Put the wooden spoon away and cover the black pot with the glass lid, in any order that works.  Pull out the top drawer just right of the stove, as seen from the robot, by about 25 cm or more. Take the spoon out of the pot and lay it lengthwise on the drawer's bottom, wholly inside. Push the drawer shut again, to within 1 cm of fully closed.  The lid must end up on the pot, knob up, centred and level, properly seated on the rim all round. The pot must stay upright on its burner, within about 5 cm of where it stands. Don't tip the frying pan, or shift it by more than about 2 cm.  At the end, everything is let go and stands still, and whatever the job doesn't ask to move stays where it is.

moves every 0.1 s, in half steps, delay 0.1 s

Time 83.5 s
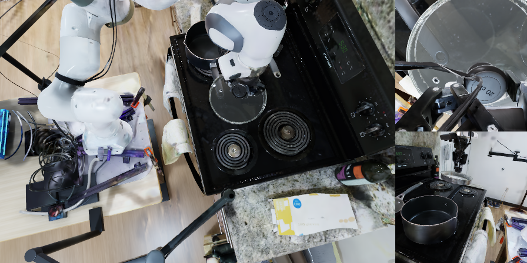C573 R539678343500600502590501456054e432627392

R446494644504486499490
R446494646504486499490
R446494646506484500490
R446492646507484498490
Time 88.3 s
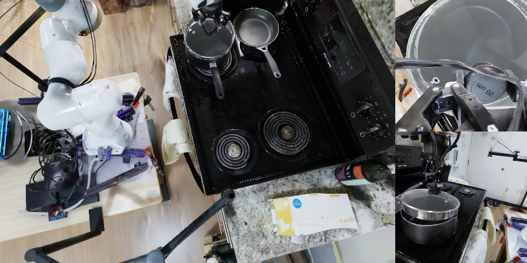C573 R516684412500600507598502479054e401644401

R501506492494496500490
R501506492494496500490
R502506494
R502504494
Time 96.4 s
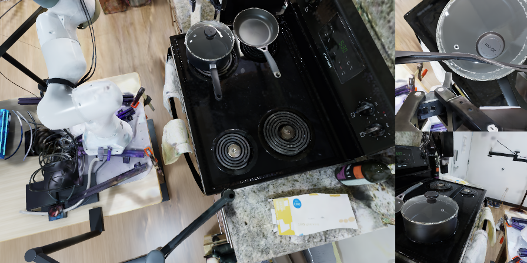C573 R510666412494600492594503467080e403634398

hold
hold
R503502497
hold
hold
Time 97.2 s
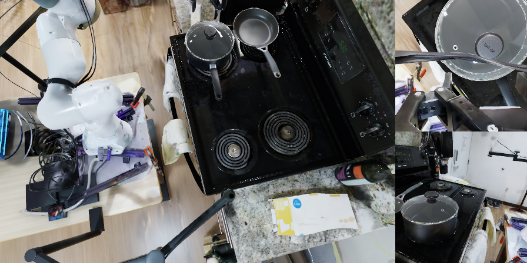C573 R510666412495600492594502467080e403634399

done
